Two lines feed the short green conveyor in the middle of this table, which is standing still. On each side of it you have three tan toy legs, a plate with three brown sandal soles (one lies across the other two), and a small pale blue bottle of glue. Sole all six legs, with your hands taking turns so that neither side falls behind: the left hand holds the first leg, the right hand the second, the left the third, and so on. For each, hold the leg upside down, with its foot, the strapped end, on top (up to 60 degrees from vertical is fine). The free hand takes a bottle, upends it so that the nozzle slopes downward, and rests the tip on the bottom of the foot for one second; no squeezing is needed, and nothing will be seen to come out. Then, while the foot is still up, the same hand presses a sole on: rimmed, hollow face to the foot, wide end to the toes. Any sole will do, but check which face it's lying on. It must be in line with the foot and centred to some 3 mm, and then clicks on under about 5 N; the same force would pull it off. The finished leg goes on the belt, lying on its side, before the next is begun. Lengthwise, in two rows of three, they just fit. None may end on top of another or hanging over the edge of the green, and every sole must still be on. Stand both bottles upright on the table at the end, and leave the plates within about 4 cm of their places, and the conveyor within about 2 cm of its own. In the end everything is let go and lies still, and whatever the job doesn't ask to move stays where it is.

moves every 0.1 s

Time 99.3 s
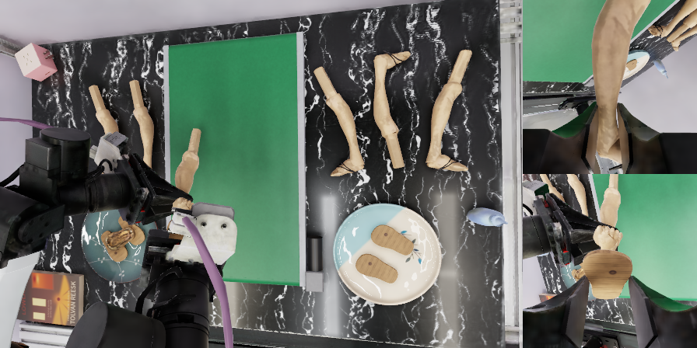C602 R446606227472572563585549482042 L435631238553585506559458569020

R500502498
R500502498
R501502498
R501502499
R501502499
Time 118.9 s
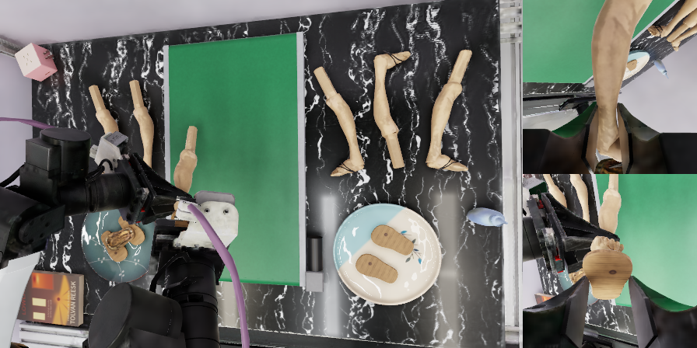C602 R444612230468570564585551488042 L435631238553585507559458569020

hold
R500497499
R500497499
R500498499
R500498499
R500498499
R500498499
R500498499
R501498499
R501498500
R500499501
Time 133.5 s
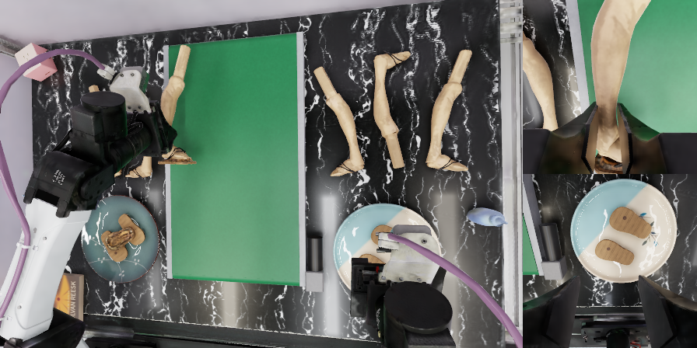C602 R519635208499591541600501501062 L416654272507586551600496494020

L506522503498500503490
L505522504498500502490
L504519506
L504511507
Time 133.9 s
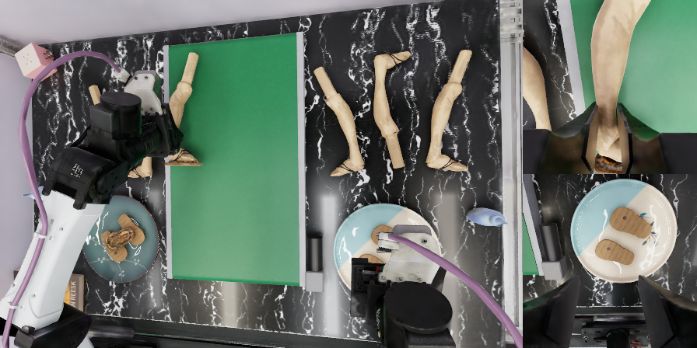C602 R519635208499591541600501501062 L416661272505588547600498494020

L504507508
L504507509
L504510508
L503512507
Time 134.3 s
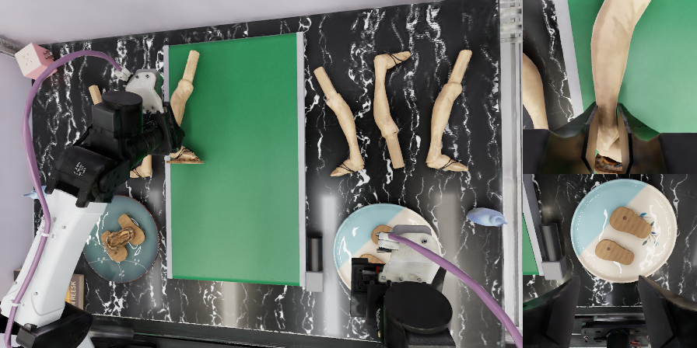C602 R519635208499591541600501501062 L417661273505587549600498494020

L503511506
L502510504
L501509503
L501508503
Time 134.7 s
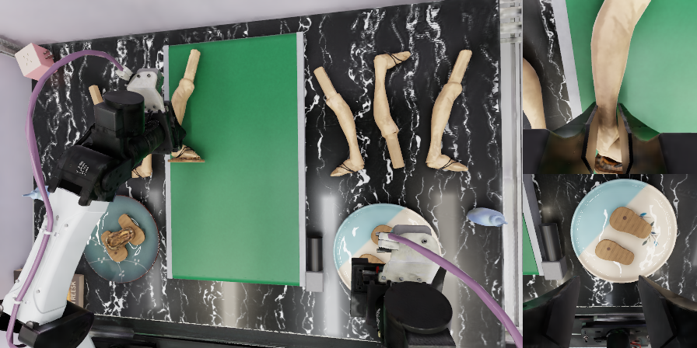C602 R519635208499591541600501501062 L417662274505587549600497494020

L501508503
L501507502
L501504502
hold
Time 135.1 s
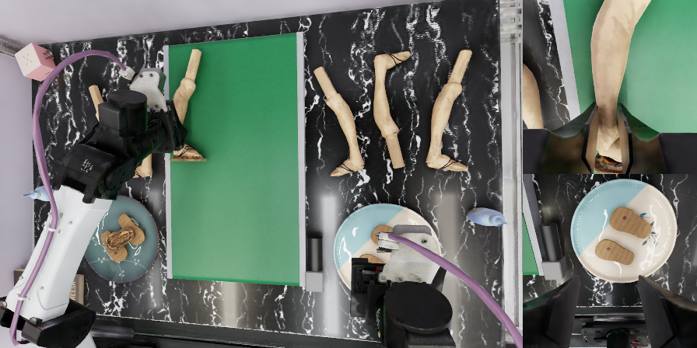C602 R519635208499591541600501501062 L417664274505587549600498494020

hold
hold
hold
hold
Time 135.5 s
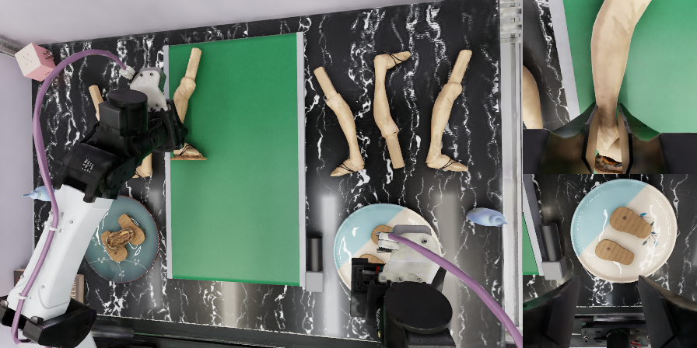C602 R519635208499591541600501501062 L417664275505587550600498494020

L500501498
L500500498
L500500498499500501525
L500501498499500501525
L500501498499500501523
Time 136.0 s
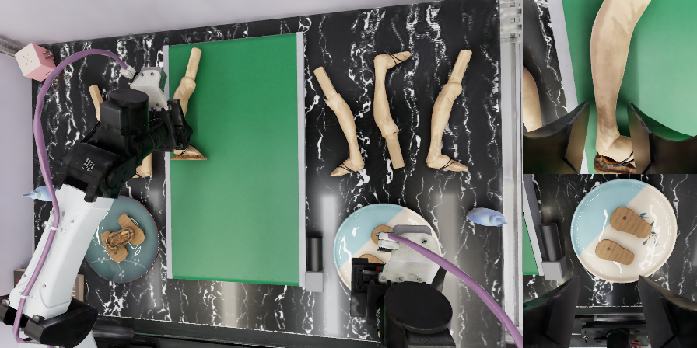C602 R519635208499591541600501501062 L418664275505587549600498494042

L500500498
L499499499
hold
hold
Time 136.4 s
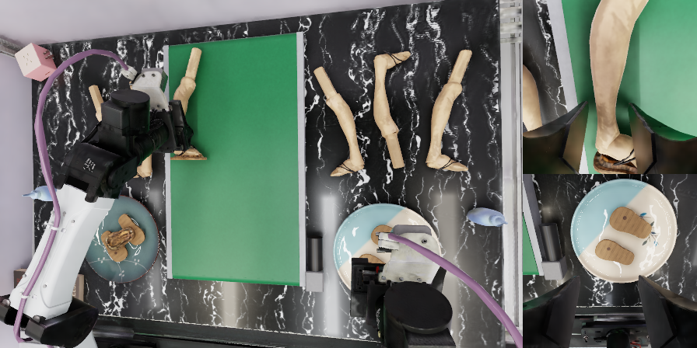C602 R519635208499591541600501501062 L418664274504587549600499494044

L500487498
L500475495
L499455490500501500500
L498441485499503501500
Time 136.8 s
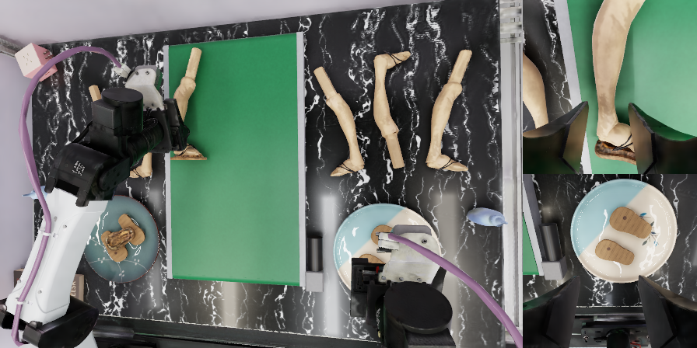C602 R519635208499591541600501501062 L418657274504587550600498494044

L492443472496510504500
L486456460493517508500
L478486444486522512522
L476491442486525512522
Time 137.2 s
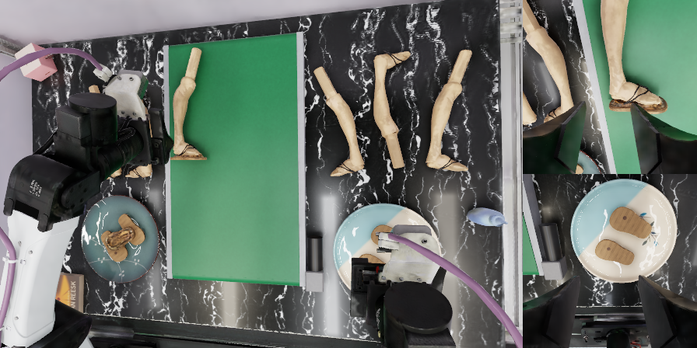C602 R519635208499591541600501501062 L414646265503590544598505482057

L483485458493521506517
L483482464496521504500
L482486465496521504500
L483492470496519503500
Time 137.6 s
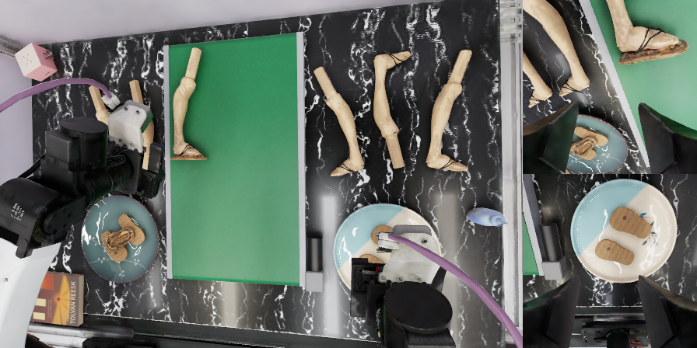C602 R519635208499591541600501501062 L409645252503594534592510463065

L481494469496519503500
L479495467496520503500
L479496468496518502500
L476496468496518502500
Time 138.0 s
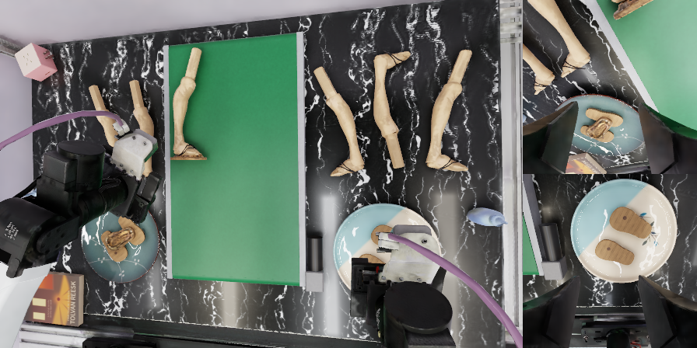C602 R519635208499591541600501501062 L404646243503596527585512449065

L474497469496518502500
L475500468495517502500
L473502467493518502500
L471503466493518502500
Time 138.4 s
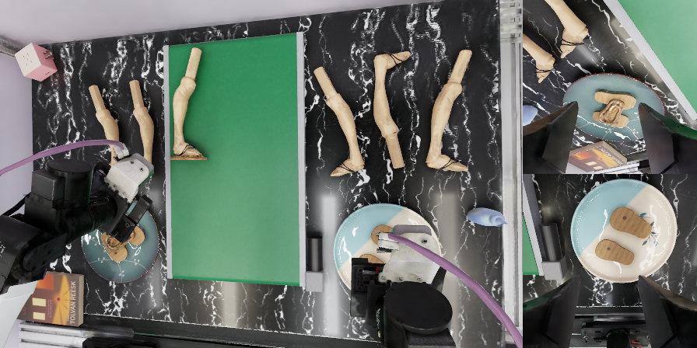C602 R519635208499591541600501501062 L396646233502598521574513434065

L470504465492518502500
L467506462491518502500
L467507463491518501500
L466509461489518501500
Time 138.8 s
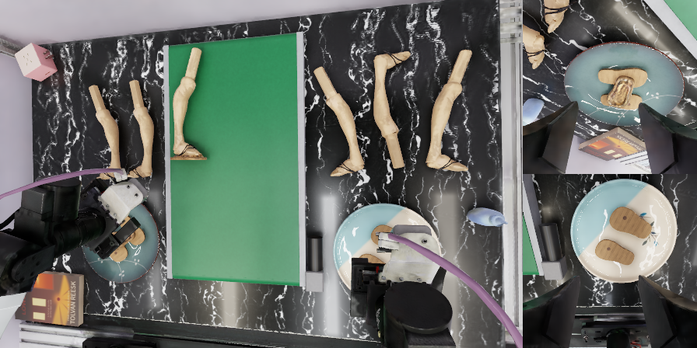C602 R519635208499591541600501501062 L388648226500599514564511424065

L467511461489517500500
L470510464489515500500
L475510466490513499500
L480507471492512498500
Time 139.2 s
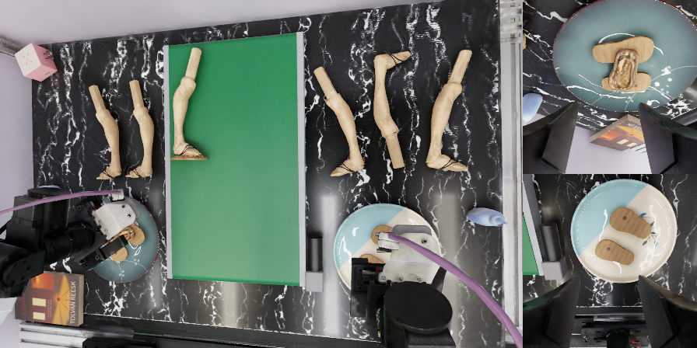C602 R519635208499591541600501501062 L379651218498600506554506416065

L484506474493510498500
L488507477494508497500
L491508479495506497500
L493509481495504497500
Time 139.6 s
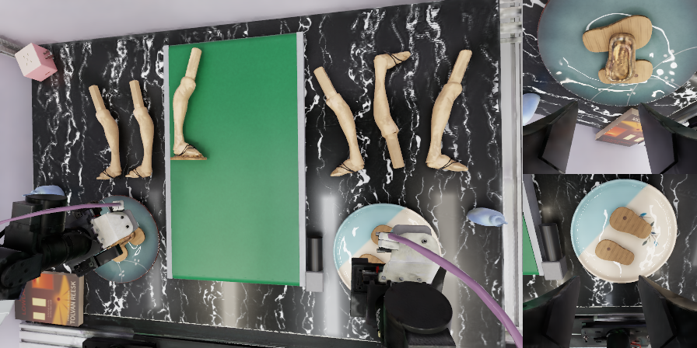C602 R519635208499591541600501501062 L374654214497600501546502411065

L495509483496503497500
L495508485497502497500
L495509485497502497500
L495507486497502497500
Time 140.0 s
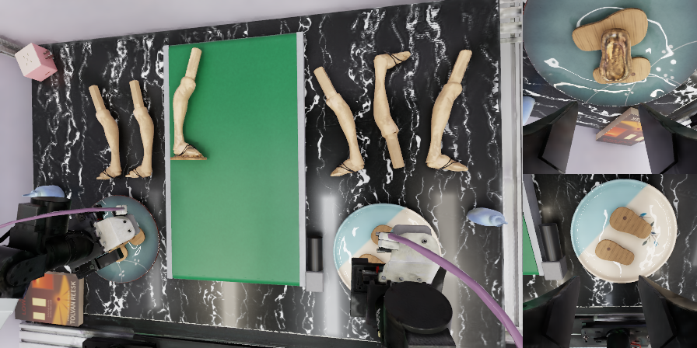C602 R519635208499591541600501501062 L373656212497600498544500410065

L496505488498501497500
L498503489498501496500
L499502489498500496500
L499501488498500497500
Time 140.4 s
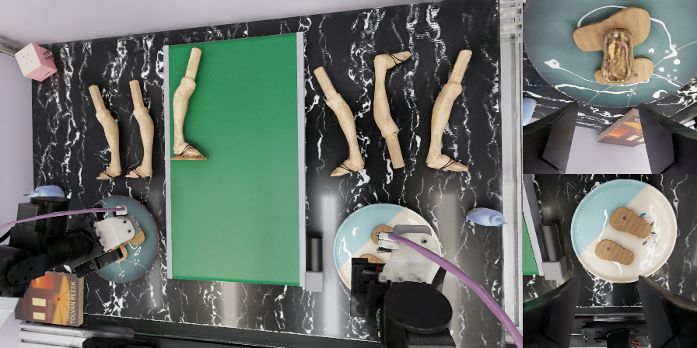C602 R519635208499591541600501501062 L372657212497600499543500410065

L500501488498500497500
L500501488498500496500
L500501490498499497500
L500500493499499497500
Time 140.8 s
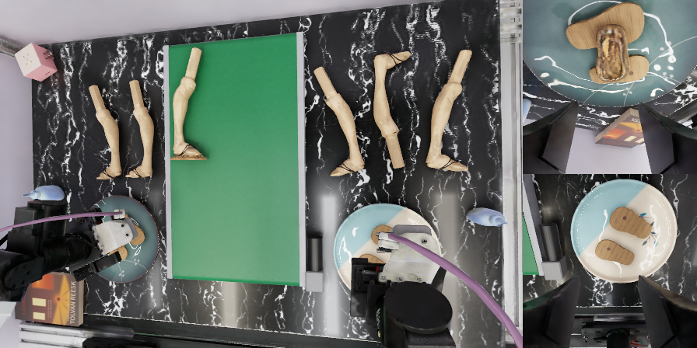C602 R519635208499591541600501501062 L372657210499600498543499410065

L501501496
L501501496
hold
hold
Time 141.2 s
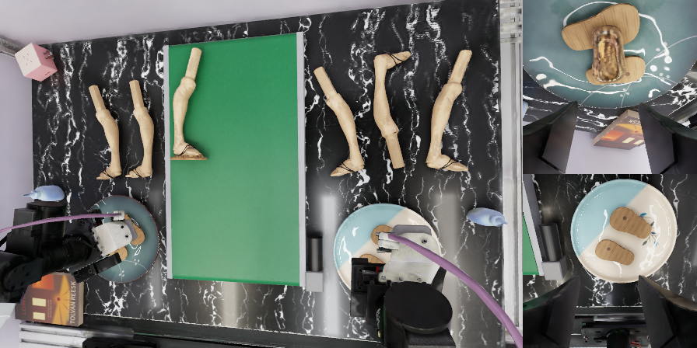C602 R519635208499591541600501501062 L372657209501600498543498410065

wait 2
L501511500499501500500
L502520500500502499500
L502520501
L503522505
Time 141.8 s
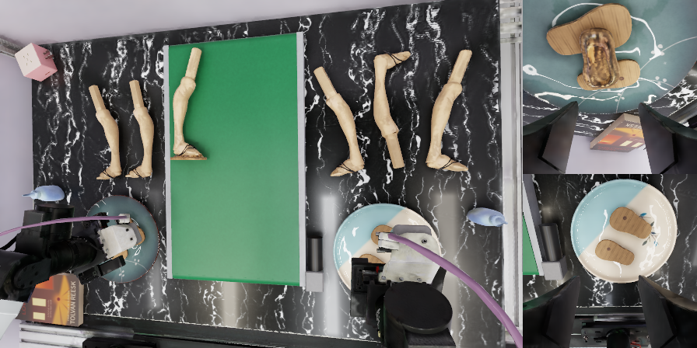C602 R519635208499591541600501501062 L372661207501600495542495410065

L503520510503501499500
L503522509
L503522508
L503520507501501499500
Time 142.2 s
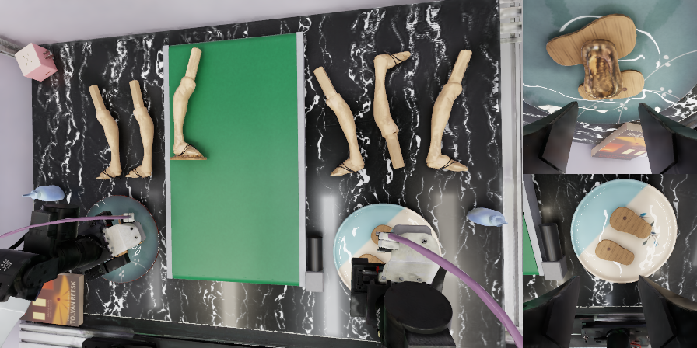C602 R519635208499591541600501501062 L372665207501600497542497409065

L503519507
L502517506
L502517506
L502518505
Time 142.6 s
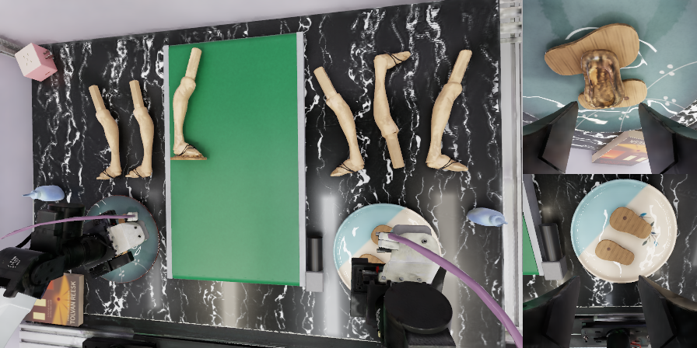C602 R519635208499591541600501501062 L373668208502600498542498409065

L502516505
L502513505
L501510505
L501508504
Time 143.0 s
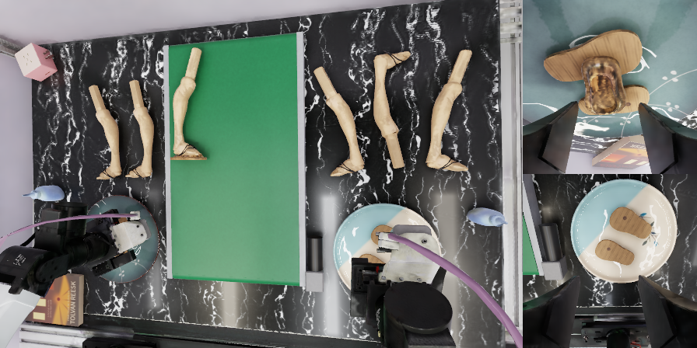C602 R519635208499591541600501501062 L373670208502600499542498409065

L501508503
L501508503
L501507502
L501504502
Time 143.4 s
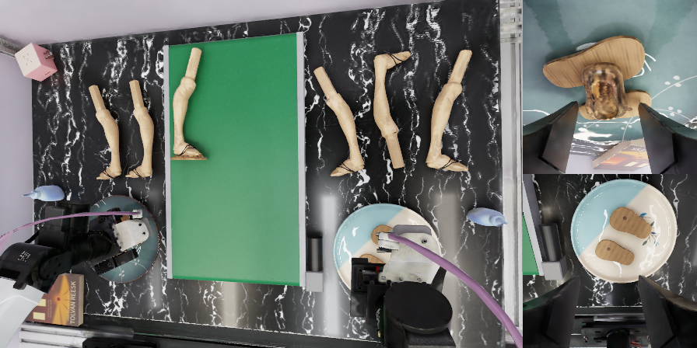C602 R519635208499591541600501501062 L373671209502600498542497409065

L501501502
hold
hold
hold
L500500500500500500460
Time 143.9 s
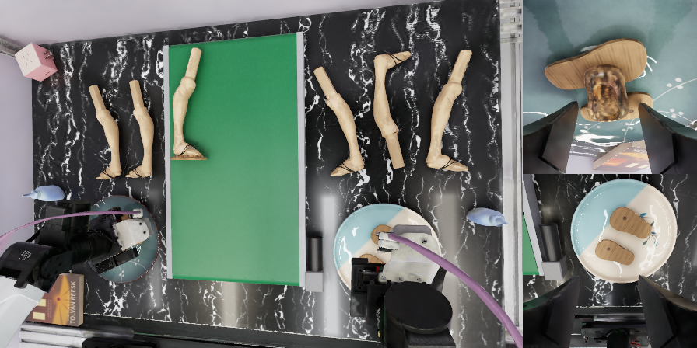C602 R519635208499591541600501501062 L373672209502600498542497409061

L500500500500500500460
L500500500500500500460
L500500500500500500460
L500500500500500500460
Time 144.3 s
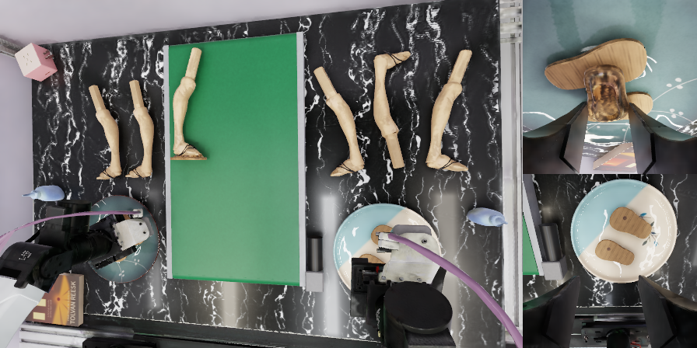C602 R519635208499591541600501501062 L373672209502600498542497409043

L500500500500500500460
R495499501501497502500 L500487500
R490499501503494505500 L500475500
R483498502506489508500 L506461501500501493490
R476498502508485511500 L512448503502502487490
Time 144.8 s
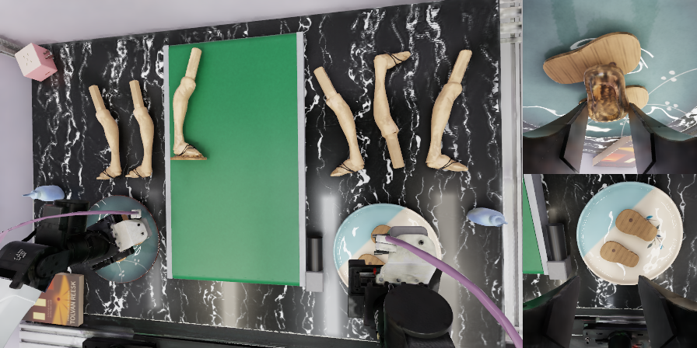C602 R516635208494590543600505505062 L374668209504600496541495409043

R479497503507486510500 L513452503503502487490
R474496505508484511500 L521457499503502482490
R471496506510482513500 L530465496501503478490
R466497505511479515500 L540469497501503473490
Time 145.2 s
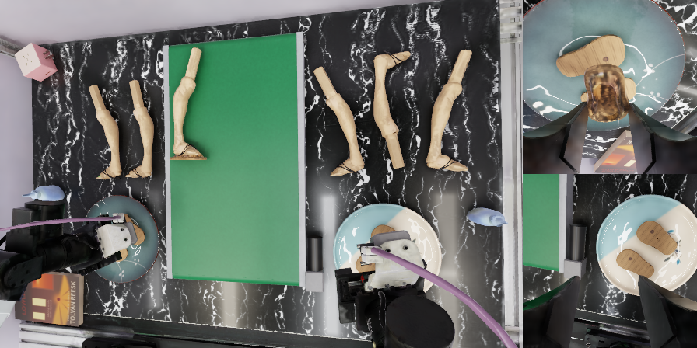C602 R510634208479585548597515517062 L379659210520598497538490408043

R463495504512477516500 L545468500502503471490
R461492506514476517500 L549468501503503469490
R460492507514476517500 L551468502504503468490
R460492506514475518500 L553468502505503467490
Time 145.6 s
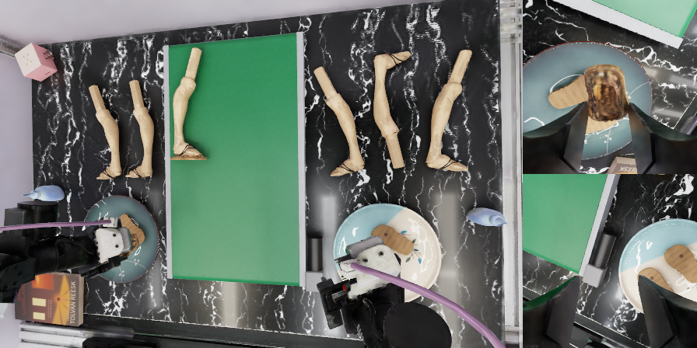C602 R501634209457576550589526537062 L391655209545589496533479408043

R460490507515475518500 L554468503505503467490
R460489506515475518500 L555468504506502466490
R459489505516475518500 L556470504506503466490
R459488505516475519500 L558472502505503466490
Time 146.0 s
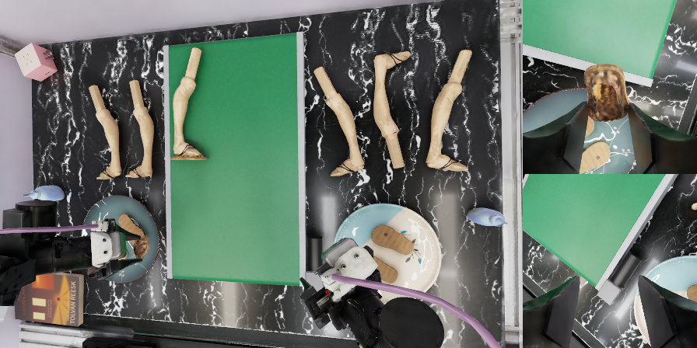C602 R491633210437562547575534556062 L403650210567574497525474407043

R459489504516475519500 L558473500504503466490
R460489505515475519500 L558473500504503465490
R460490504515475519500 L557471501504503465490
R461491504515475519500 L557469502505503464490
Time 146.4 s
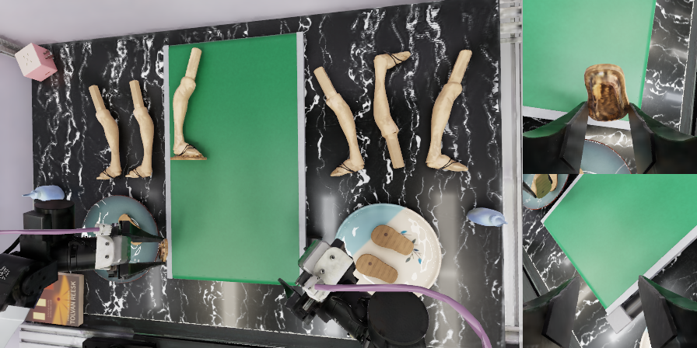C602 R481632211420545539557538573062 L417648210585553497516469406043

R462490502515475519500 L557466504506503464490
R462489502515475519500 L556464504506504464490
R463488501515476519500 L554462505507504464490
R473490499512482514500 L540462506507504472490
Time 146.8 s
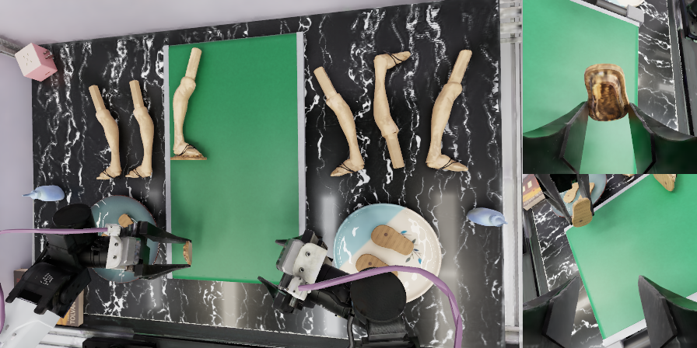C602 R472631213408529527537535586062 L430647209595531497509465407043

R477490498510484513500 L537462506508504474490
R480490498509485512500 L535464504507504475490
R480493498508485511500 L534470502507505478490
R484498497505488509500 L528475500505504482490
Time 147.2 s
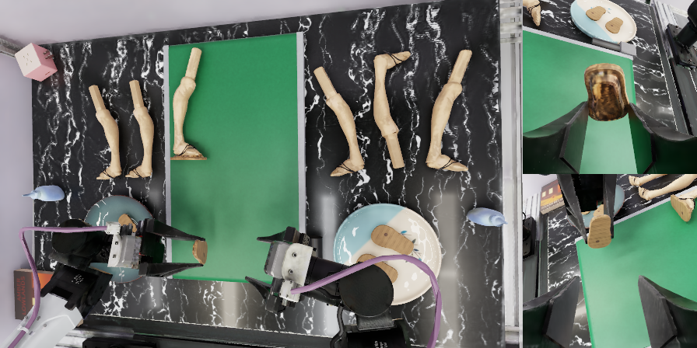C602 R465629213403516516520530593062 L439642212599511497501467406043

R488498496504490507500 L525476498505504485490
R492497496503492505500 L521476497506503488490
R493498497502493504500 L517477497507502491490
R493501497501494503500 L514481498506501493490
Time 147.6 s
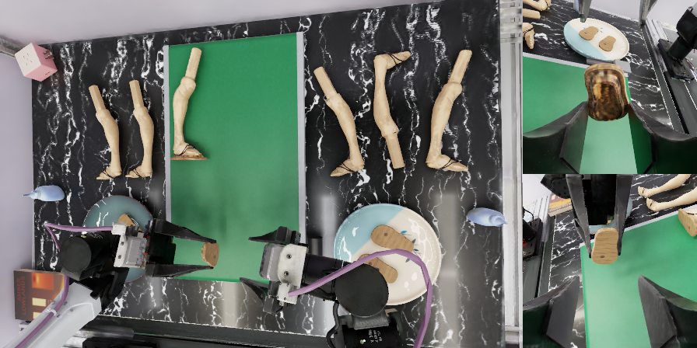C602 R463628213401511511514526595062 L445639211600501494495470405043

R493502497500494503500 L513486498504500494490
R494502497500495503500 L513490500502499495490
R494503497500495503500 L513491501502499495490
R496503497499496502500 L511491501502499496490
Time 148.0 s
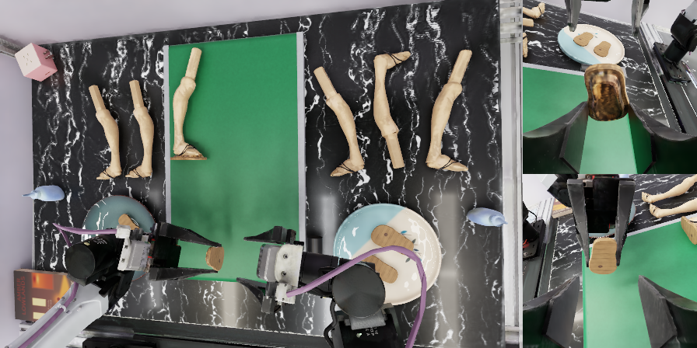C602 R461627214401508509510524596062 L447639210600499492492470405043

R497504497498496501500 L508490503503498496490
R498505496498497501500 L506489504503497497490
R498506497498497500500 L506489505503497497490
R499506497498498500500 L505491505502497498490
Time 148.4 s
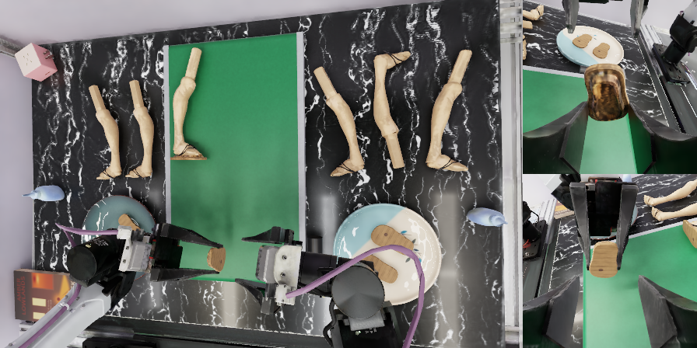C602 R461627213400507507509524597062 L448638210600498491491471405043

R499507497497498500500 L505491504502497498490
R499504498 L505492504502498498490
R500502499 L503492504502498498490
L502493503
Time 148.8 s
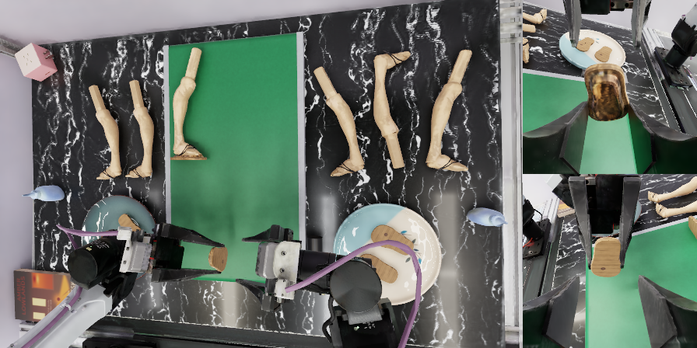C602 R461628213400507506507526596062 L449637210600496493493471405043

L501495503
L501496502
L501497501
L500498500
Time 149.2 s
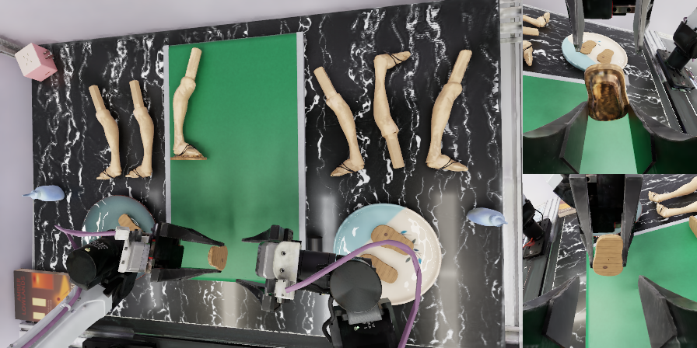C602 R461628213400507505507526596062 L449637211600496494493472404043

hold
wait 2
R491503500500499501500
R483506499499498502500
R483507499499498502500
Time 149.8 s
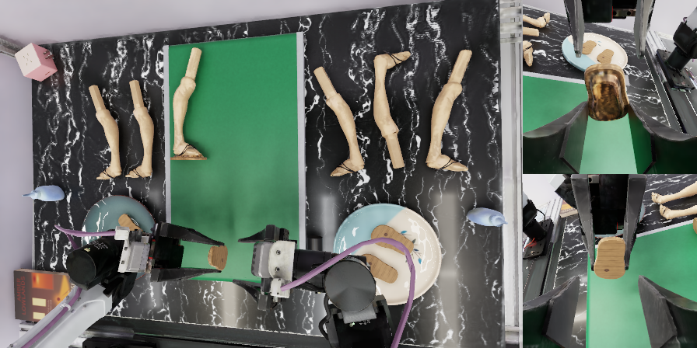C602 R458629212400506502504527596062 L449636211600496494493472404043

R483506500
R485501504500502502500
R485498505501502502500
R485500506
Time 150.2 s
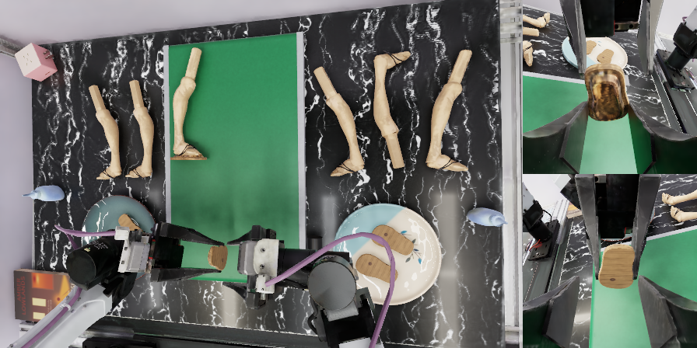C602 R453631210400505499500529596062 L449636211600496494493472404043

R489499507501503501500
R490497508502503501500
R491496508502503501500
R489496509502503501500
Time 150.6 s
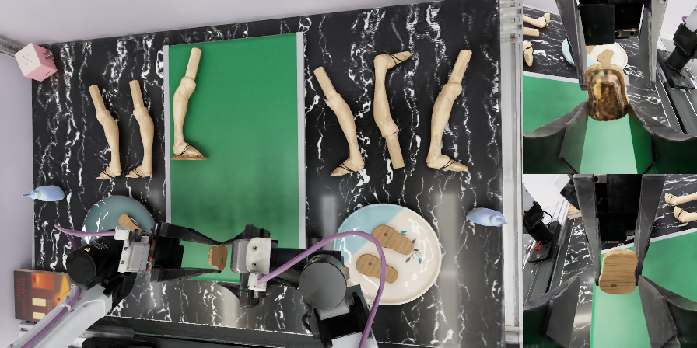C602 R451632210400504499500530595062 L449636211600496494493472404043

R489496509502504501500
R491494509503504501500
R493493509503504501500
R496493510503503501500
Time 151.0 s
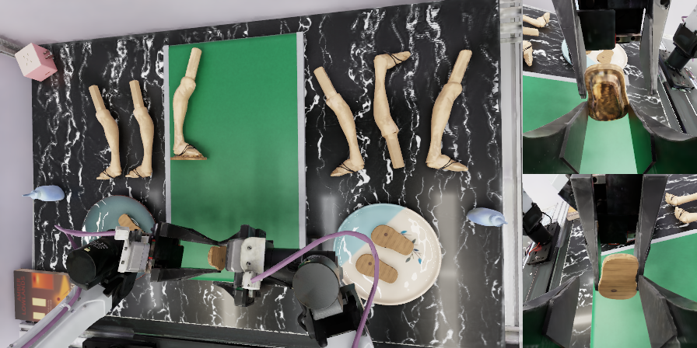C602 R449632210400504499501530595062 L449636211600496494493472404043

R497493510503503500500
R497493509503503500500
R497493509503503500500
R498494508502502500500
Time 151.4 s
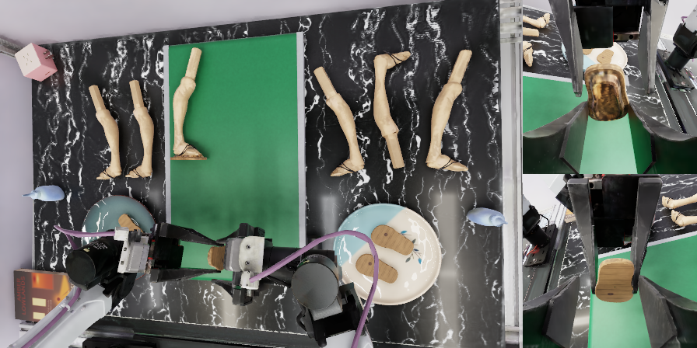C602 R448631211400504501502529596062 L449636211600496494493472404043

R499497505
R500499503
R500501500
hold
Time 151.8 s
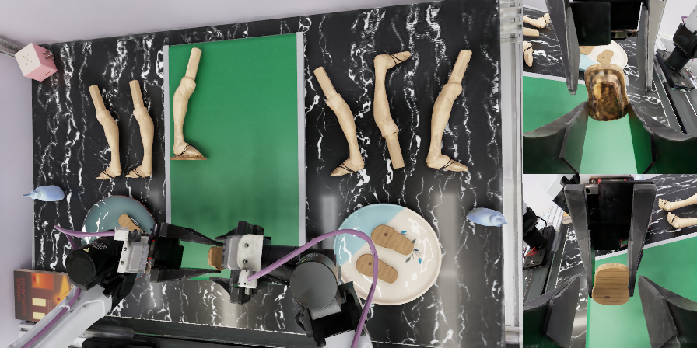C602 R448630212400504502503529596062 L449636211600496494493472404043

hold
hold
hold
hold
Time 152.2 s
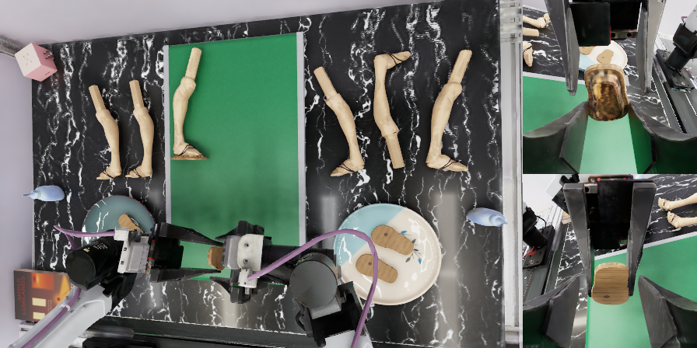C602 R448631212400504502503529596062 L449636211600496494493472404043

R500500500500500501460
R500500499500500501460
R500500499500500501460
R500500499500500501464
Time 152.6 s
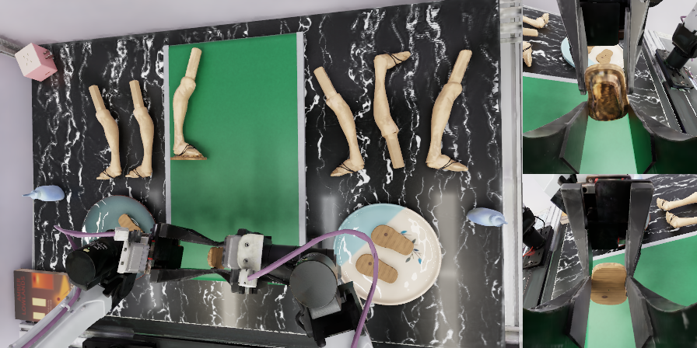C602 R448631213400504502504528596037 L449636211600496494493472404043

R500500499500500501464
R500500499500500501464
hold
hold
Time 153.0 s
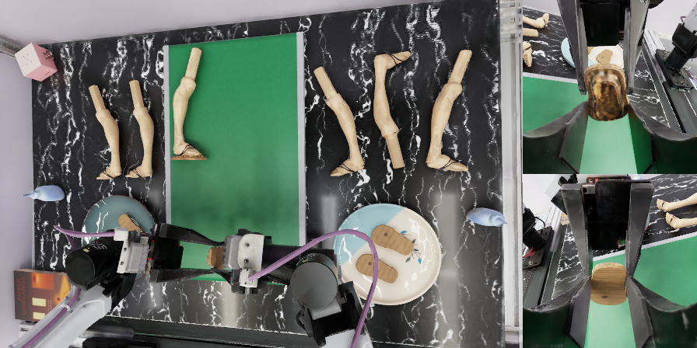C602 R448631213400504503504528596037 L449636211600496494493472404043

hold
hold
hold
hold
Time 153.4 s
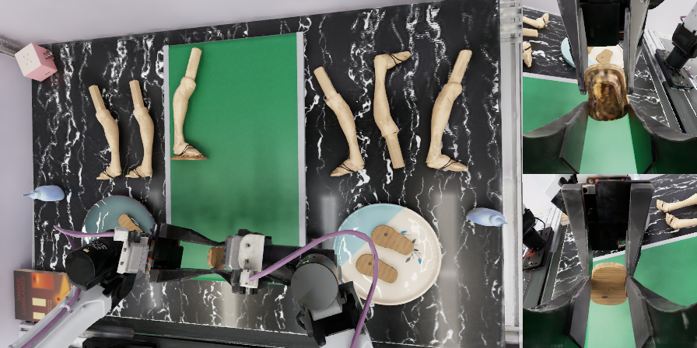C602 R448631213400503503504528596037 L449636211600496494493473404043

L500501501500500500522
L500501501500500500522
L500501501500500500521
hold
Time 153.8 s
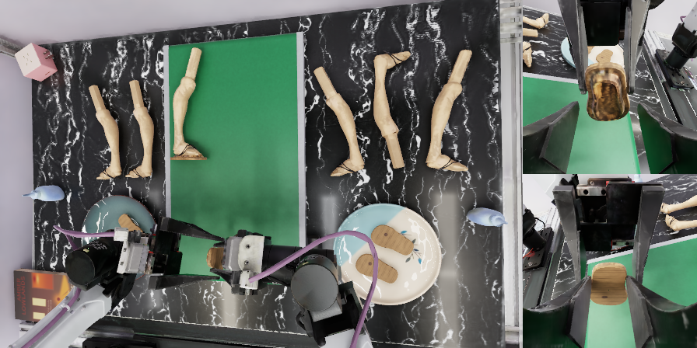C602 R448630213400503503503527596038 L449636211600496494493473404064

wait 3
L489501501500499501500
L477502502
L463504504499492502500
L452503505499487503500
